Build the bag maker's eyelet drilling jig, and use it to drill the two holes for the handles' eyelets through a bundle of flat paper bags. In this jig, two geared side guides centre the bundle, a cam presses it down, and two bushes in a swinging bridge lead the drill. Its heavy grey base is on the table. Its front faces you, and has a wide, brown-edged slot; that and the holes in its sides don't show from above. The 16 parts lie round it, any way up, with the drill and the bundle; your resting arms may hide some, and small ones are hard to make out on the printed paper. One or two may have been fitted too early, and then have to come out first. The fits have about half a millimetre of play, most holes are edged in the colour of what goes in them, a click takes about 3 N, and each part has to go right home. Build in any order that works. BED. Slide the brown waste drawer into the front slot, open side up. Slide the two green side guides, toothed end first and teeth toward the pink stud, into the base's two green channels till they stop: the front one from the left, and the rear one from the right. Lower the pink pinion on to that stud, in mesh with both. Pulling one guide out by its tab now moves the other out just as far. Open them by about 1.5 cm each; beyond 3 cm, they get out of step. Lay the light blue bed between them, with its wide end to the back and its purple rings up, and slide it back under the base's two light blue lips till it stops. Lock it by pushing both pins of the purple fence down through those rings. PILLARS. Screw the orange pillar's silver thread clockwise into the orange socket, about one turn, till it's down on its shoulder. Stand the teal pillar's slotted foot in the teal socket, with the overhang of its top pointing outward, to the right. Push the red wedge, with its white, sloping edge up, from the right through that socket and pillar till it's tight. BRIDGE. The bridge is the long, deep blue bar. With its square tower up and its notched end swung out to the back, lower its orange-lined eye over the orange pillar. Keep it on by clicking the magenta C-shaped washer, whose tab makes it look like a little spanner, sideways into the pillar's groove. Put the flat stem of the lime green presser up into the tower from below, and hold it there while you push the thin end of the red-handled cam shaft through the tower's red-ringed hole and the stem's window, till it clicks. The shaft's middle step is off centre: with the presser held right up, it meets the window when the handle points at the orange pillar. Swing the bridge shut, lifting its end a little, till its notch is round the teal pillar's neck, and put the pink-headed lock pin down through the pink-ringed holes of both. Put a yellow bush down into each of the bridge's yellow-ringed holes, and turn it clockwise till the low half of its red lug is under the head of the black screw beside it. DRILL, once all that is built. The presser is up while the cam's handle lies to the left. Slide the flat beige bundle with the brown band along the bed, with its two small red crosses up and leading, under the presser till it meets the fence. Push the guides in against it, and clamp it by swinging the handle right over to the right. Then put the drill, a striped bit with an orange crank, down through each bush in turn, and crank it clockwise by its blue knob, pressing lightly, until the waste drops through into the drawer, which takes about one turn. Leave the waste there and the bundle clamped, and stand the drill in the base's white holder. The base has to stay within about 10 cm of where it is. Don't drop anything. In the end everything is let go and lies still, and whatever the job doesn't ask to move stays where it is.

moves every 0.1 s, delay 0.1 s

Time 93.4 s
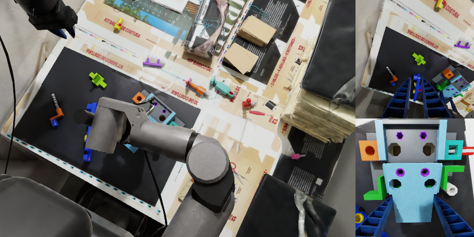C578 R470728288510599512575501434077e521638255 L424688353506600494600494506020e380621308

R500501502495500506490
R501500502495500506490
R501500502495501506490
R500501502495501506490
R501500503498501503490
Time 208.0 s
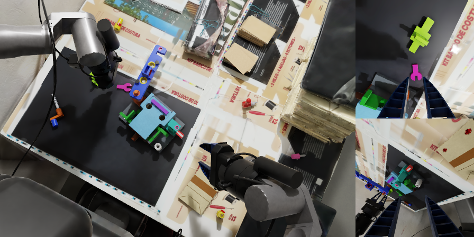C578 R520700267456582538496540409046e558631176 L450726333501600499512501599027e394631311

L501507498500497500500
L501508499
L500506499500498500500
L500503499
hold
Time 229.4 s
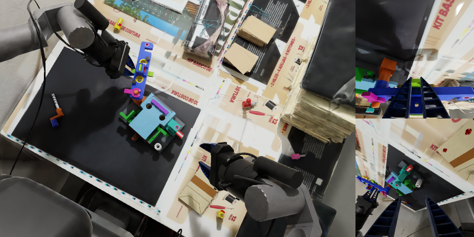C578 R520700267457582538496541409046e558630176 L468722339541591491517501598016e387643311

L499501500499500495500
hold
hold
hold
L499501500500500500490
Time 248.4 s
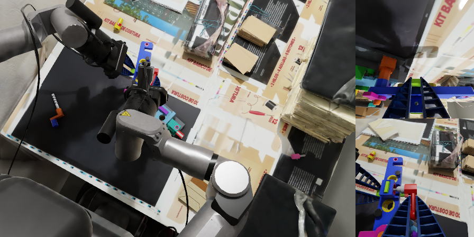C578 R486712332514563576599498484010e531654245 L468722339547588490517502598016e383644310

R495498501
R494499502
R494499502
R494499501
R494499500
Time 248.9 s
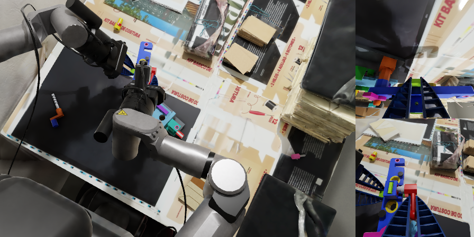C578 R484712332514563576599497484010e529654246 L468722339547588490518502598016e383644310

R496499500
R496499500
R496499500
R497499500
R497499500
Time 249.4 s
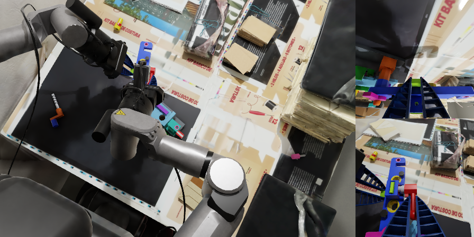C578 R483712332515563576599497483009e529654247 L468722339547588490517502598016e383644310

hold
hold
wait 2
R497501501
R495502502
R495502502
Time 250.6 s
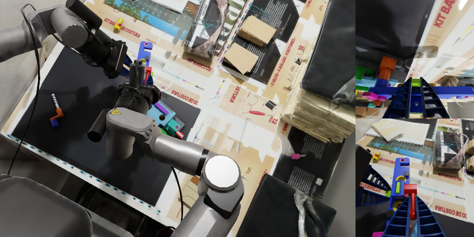C578 R480712333514563577599497483010e527655248 L468722339547588490517502598016e383644310

R497501500
R498501500
R498501500
R498501500
R498501500
R498501500
R498501500
R498501500
R498501500
R498501500
R498501500
R498501500
R499500500500500500516
R500500500500500500516
R499494493500500500513
R500489486
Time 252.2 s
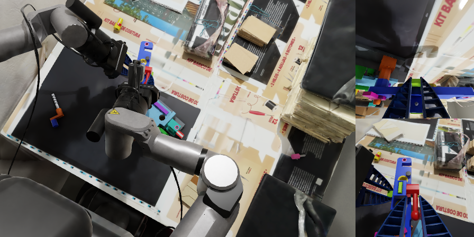C578 R479711332514563577599498484023e527654248 L468722339547588490517502598016e383644310

R506486477498500503500 L499501501500500501516
R513487471497500507500 L499501501500500501516
R517489472497501507500 L499501500500500500512
R519494471496501509500 L495496500
R523496470495500511500 L492490501
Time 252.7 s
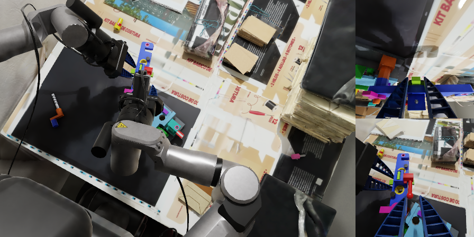C578 R482705320507566574599506485024e536651242 L468721339547588490518502598030e384644310

R527498470494501511500 L491487502
R527497471493501510500 L496483501501499505519
R527497471493501510500 L499479501501499510519
R527497473494501510500 L504476501502501511511
R527498472494501510500 L506482500502501511500
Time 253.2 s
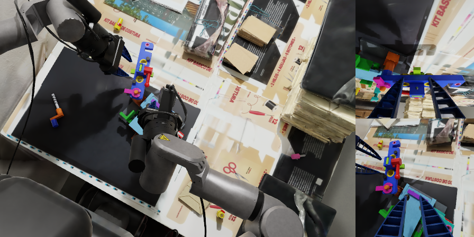C578 R492704305492574566596524484024e552644223 L466713340539592491516503599047e385638311

R528498471493501510500 L509486500502500513500
R528498471493502510500 L510488499502500513500
R528498472493502509500 L511488499503500512500
R528498471492502509500 L510490499503500513500
R529498473492502509500 L510490499502500513500
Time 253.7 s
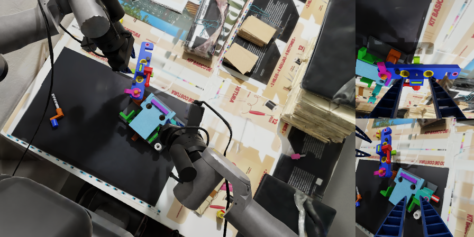C578 R502702290476579557590540481024e559633201 L470707339518598495515503599048e401632310

R530498473492502509500 L509499499502499511500
R529498473491503509500 L508508500502499510500
R527498475492503507500 L505511499501500509500
R519500485495502504500 L504506499501500505500
R516501486495502503500 L501503500
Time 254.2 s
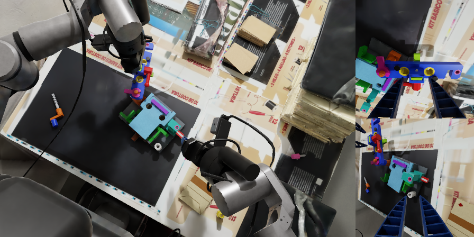C578 R512700277464581546582551474024e559623186 L474708338501600497515503599048e418632306

R514500485495501504500
R515500486496501503500
R513501488496501503500
R510501490496501502500
R509501492497501502500
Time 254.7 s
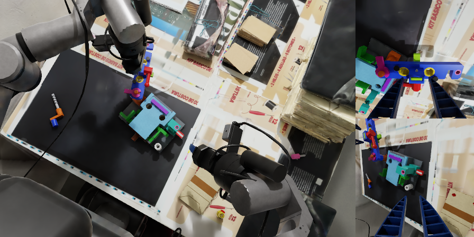C578 R517700272459581541578555470024e558621182 L474708338500600498514502599048e420632305

R507500492498501502500
R508501492497501501500
R508501492497500501500
R507500493498500502500
R505501495
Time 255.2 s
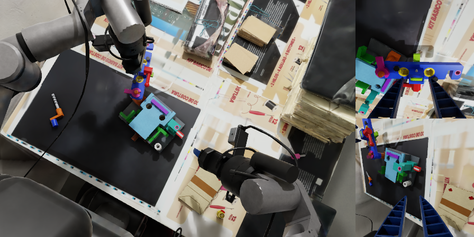C578 R519700268456581538576556468024e558620181 L474708338500600498514502599048e420632305

R504501497
R502501498
R502501498
R502501498
R502501498
R502500499
hold
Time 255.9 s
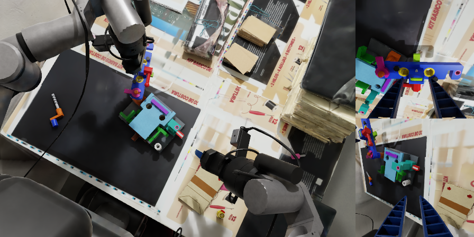C578 R520700268456581538576556467024e557620180 L474708338500600498514502599048e420633305

hold
hold
L501505500500502501500
L502510500500504501500
L502511499500504501500
L501509499
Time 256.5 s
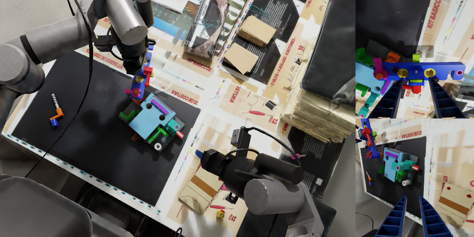C578 R520700268456581538576556467024e557620180 L475711338499600498518502598048e421634305

L500508499
L499508500
L500508500
L500506499
L500505499
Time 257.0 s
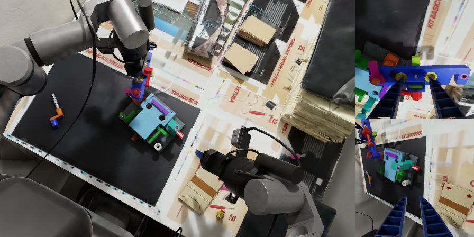C578 R520700268456581538576556467024e557620180 L475714338499600498518502598048e422636304

L500505500
L499503501500499500471
L500501500500500500471
L500500500500500500481
L500500500500500500488
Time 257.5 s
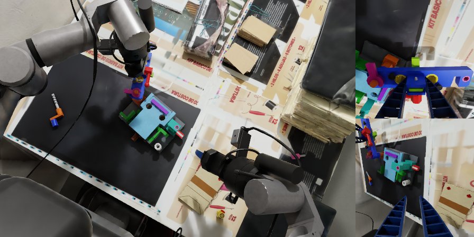C578 R520700268456581538576556467024e557620180 L475716338499600498518502598032e422636304

L500500500500500500488
L500500500500500500488
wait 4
L505499498501508499507
L511498497502516498500
L513499495501519499500
L513500495500520500500
L512500494500519500500
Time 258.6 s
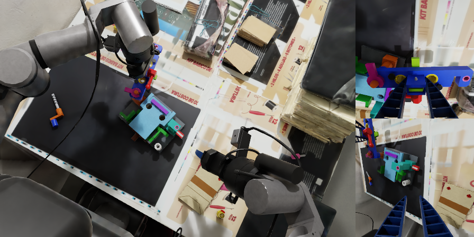C578 R520700268456581538576556467024e557620180 L479715337500600500540500592032e424636303

L512500493500518500500
L511500492500519500500
L511500491500519500500
L510500491500519500500
L510500490500519500500
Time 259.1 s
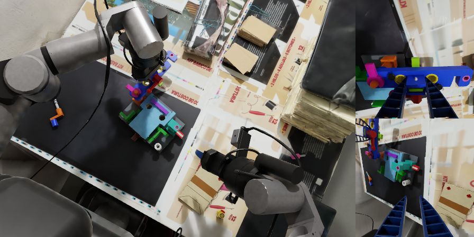C578 R520700268456581538576556467024e557620180 L485715333500600500569500572032e430637300

L509500489500519500500
L508500489500519500500
L507500488500519501500
L507500488501519501500
L505499487501519500500
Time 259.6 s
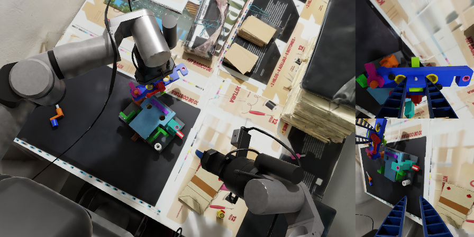C578 R520700268456581538576556467024e557620180 L489715327500600500590500544032e432637299

L505499487500519500500
L503500487499519500500
L503500487500519500500
L502499487500519500500
L501499486500519500500
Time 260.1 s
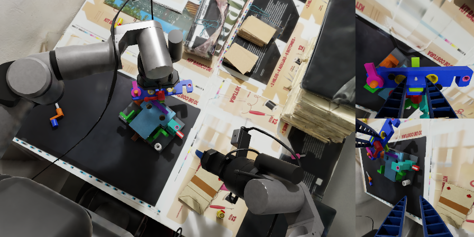C578 R520700268456581538576556467024e557620180 L491715321500600500599500511032e431637299

L500499487500519500500e493503505
L499499487500519500500e492504505
L498500487499519499500
L497500487500519499500
L496500487500518500500
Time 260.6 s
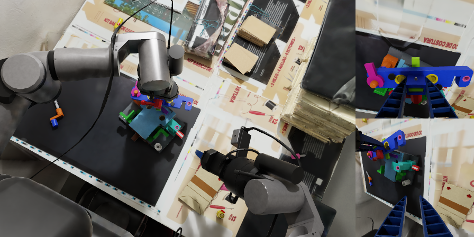C578 R520700268456581538576556467024e557620180 L490715314500600500597500476032e429637301

L495500487500519500500
L494500489500518500500
L495499491500515500500
L496499493500512500500
L496500494500510499500
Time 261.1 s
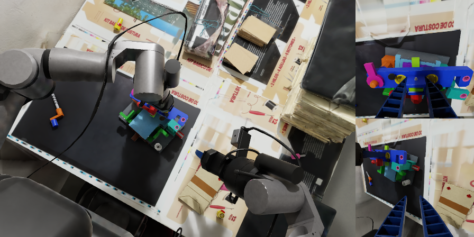C578 R520700268456581538576556467024e557620180 L488715308500600501585501447032e425636303

L496500494499509499500
L496500495499508500500
L497500496500506500500
L497500496500506500500
L497500496500507500500
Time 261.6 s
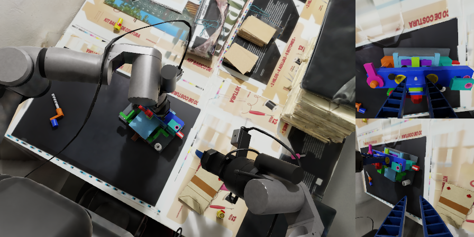C578 R520700268456581538576556467024e557620180 L486715306500600500576500435032e423636304

L498500498500504500500
hold
hold
hold
hold
R514505500496505497509 L499500499500500500515
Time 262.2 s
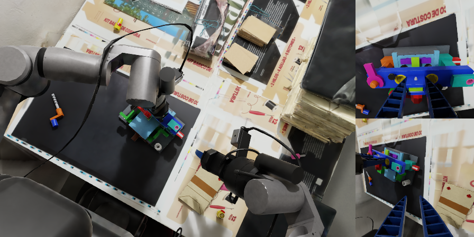C578 R520700268456581538576556467024e557620180 L486715305500600501573500432032e423636304

R529510500492510494509 L499500499500500500515
R523507502495508495506 L500500501500500500510
R523507502495508495500 L500491501
R530510501493511494500 L500483500
R523508502495508495500 L502484500
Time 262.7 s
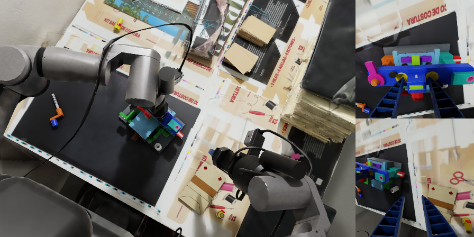C578 R533704267469589534574545450033e558620181 L485714305500600500573500432046e422635305

R522508501496508495500 L491484507500494499500
R528510501494511494500 L479481513499488499500
R523508501495509495500 L481484513499490499500
R522507502496509495500 L480491512499490499500
R528510501495511494500 L474495515499486499500
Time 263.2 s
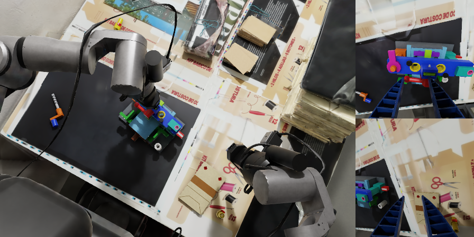C578 R546708267484594530568533434033e559622184 L479706309501600499581499442046e414631307

R523508501496508495500 L477497514500488499500
R522508502497509495500 L478498513499488499500
R529510502496512493500 L474497515499486498500
R523508501497509495500 L477498514499488499500
R522508502497508495500 L477498513499488499500
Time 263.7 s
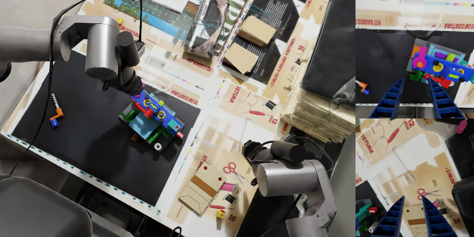C578 R560713267499597525557520421033e559625188 L466705317503600498593497463046e401630310

R529510501497511493500 L473498515498486499500
R522508501498509494500 L477498514499488499500e476505501
R523508501498509494500 L478499513499488499500e477505500
R528510502497511493500 L473498515498486499500
R523509501498509494500 L476498514499488499500
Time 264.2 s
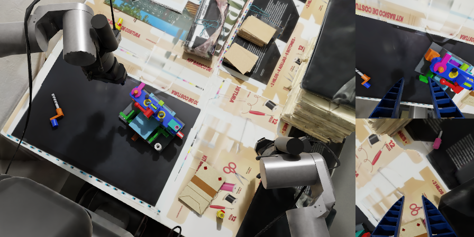C578 R574717267515597519544511411033e560628192 L454704323505600496599495485046e389630311

R522509502498509494500 L478498513499488499500
R528510501498511492500 L474498515498485499500
R522508502499509494500 L477498514498488499500
R522509501499509494500e500514509 L490499506499495500500
R526510502499510493500e499516511
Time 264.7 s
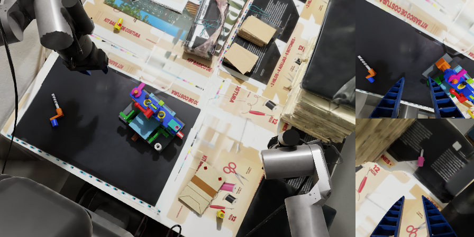C578 R587721267529595512529503404033e560632197 L442703330507600495600494506046e379629309

R522511501500509494500
R517511501500506495500
R513512500500504497500
R509512500500503498500
R508509500500503498500
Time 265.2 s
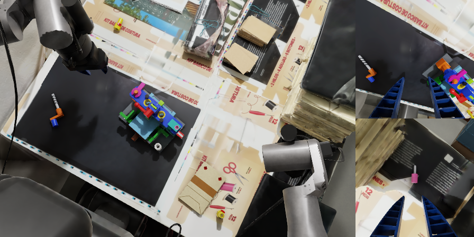C578 R597725268539592508517501401033e559637202 L442703330507600494600494506046e379629309

R506508501
R505507501500502499500
R505507500
R504507500500501499500
R505506500499501499500
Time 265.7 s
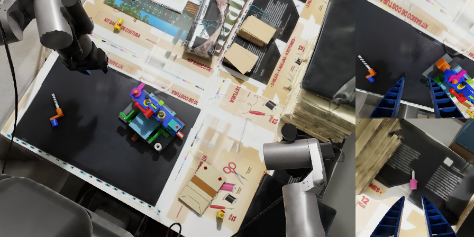C578 R601728268542591506513501401033e559640203 L442703330507600494600494506046e379629309

R503505501
R501503501
hold
hold
hold
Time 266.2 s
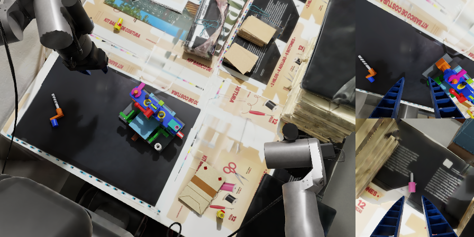C578 R602730267542591505512500401033e559641205 L442703330507600494600494506046e379629309

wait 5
R505509502501501500500
R509516502
R509518499
R506513498
R505511499
R504511498
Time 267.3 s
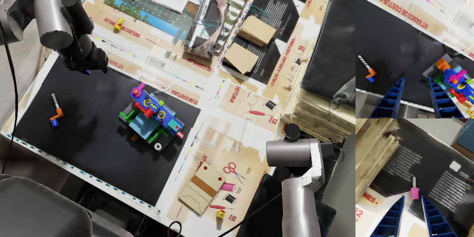C578 R605735269542590506512501401033e558644207 L442703330507600494600494506046e379629309

R504510497
R503509498
R503508498
R502507498
R503507498
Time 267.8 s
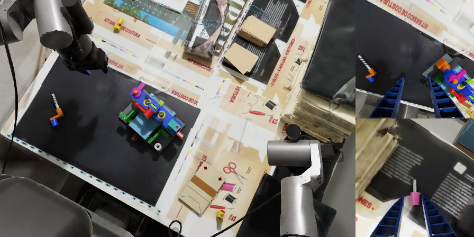C578 R607739269542590506512501401033e557647209 L442703330507600494600494506046e379629309

R502507498
R501505497499501500474
R500503497499500500474
R500502498499500500485
R500501498500500500491
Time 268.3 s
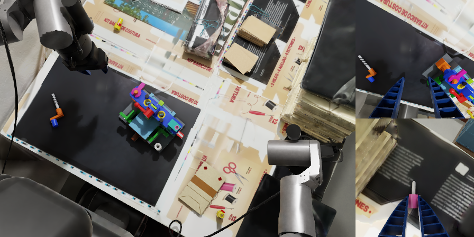C578 R608741269542590506512501401017e556648210 L442703330507600494600494506046e379629309

R500501498500500500491
R500501498500501500491
R501501498
R501501498
hold
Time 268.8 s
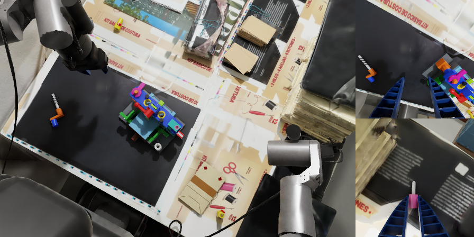C578 R608741269543590506512501401017e557648210 L442703330507600494600494506046e379629309

hold
R499491499
R499482499
R487470505504502504490
R474462511509504509490
R468468513510505510490
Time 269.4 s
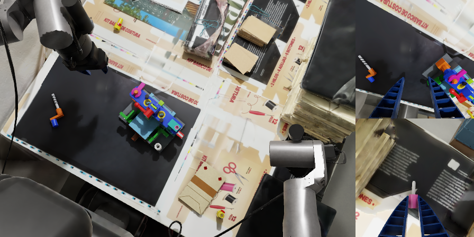C578 R603734268538592506509503400017e558644206 L442703330507600494600494506046e379629309

R469476511510506510490
R471485509508504509490
R473486507508505509490
R469486509508506510490
R473487508507504509490
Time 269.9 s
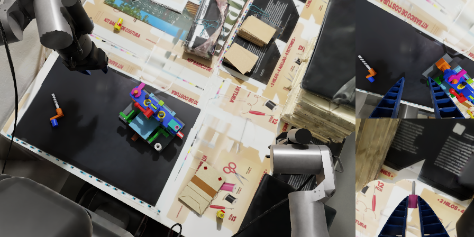C578 R587725272522596517496518402017e560637199 L442703330507600494600494506046e379629309

R472487509507504509490
R469486508507506511490
R472487508506505509490
R474487508506505509490
R469486509507505511490
